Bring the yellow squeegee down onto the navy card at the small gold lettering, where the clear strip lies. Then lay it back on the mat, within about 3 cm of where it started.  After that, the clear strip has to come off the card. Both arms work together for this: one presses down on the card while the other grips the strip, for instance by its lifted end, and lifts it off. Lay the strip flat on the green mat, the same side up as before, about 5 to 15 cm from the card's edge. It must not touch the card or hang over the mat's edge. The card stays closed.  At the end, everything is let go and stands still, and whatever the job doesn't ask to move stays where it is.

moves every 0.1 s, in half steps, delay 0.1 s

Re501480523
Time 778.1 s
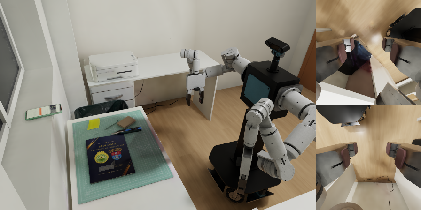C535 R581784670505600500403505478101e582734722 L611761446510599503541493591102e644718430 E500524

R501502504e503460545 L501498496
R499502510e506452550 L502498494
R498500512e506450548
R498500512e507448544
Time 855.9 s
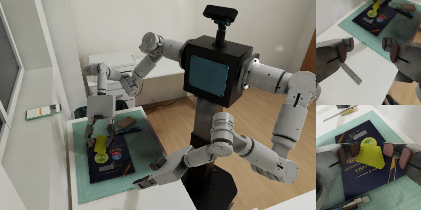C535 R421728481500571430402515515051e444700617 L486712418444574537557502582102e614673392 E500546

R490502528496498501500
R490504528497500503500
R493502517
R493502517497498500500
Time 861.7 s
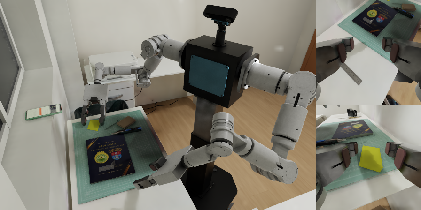C535 R398732538501546411400503501100e473701652 L486712418444574537557502582102e614673392 E500546

R500476500
R500474500
R500472500
R497470500
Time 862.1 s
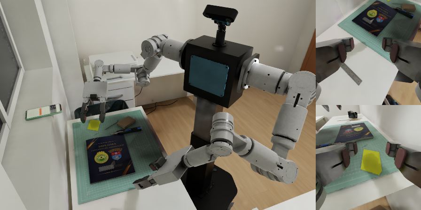C535 R398727537501546411400504500101e472700653 L486712418444574537557502582102e614673392 E500546

R497482500
R500494500
hold
hold
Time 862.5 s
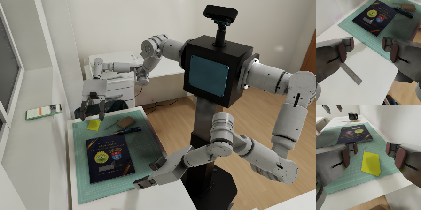C535 R398724538501546411400503500101e471699654 L486712418444574537557502582102e614673392 E500546

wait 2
R503500497e500504494
R509500486502500496500e493516474
R519498473504498489500e480528451
R521494463505498485500e469534426
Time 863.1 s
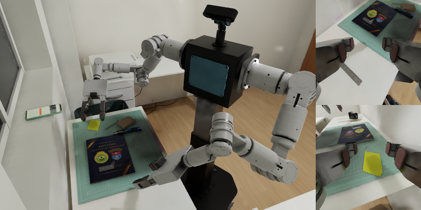C535 R400725537503547412400506500101e470701650 L485712419444574538558502582102e614673392 E500546

R521494457510502481500e462538403
R518492454511504477500e454534386
R513488451513508472500e446524371
R506476449514512471500e440512358
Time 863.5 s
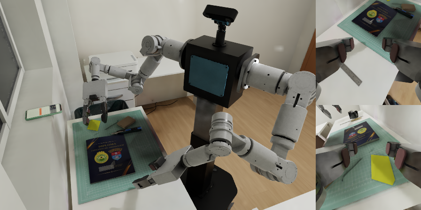C535 R404725530509553416402521503101e463708633 L485712419445574538558502582102e614673392 E500546

R504468451515514468500e439496354
R506460452515518468500e443482358
R507454456513520470500e449470368
R509452462510518469500e454462383
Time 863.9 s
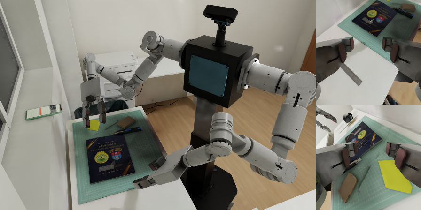C535 R406720520514561422414546521101e450707601 L485712419444574538558502582102e614673392 E500546

R513452467509514474500e462458403
R511458477507510481500e470464430
R508476488504506489500e484478461
R502488493e495490486
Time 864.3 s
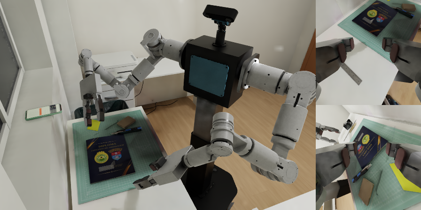C535 R409712514518563425426559532101e443701582 L486712418444574537557502582102e614673392 E500546

R500496497
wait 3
R500500497e499498498
R503500492504500499500e496496495
R510504484509500495500e496492493
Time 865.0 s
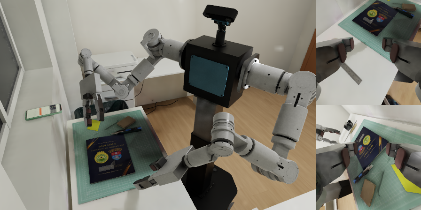C535 R409711513518564425427560533101e442700579 L486712418444574537557502582102e615673392 E500546

R514508474512500495500e497492487
R521510466514502495500e498490483
R524512460519502494500e497488479
R527514455523502496500e494484476
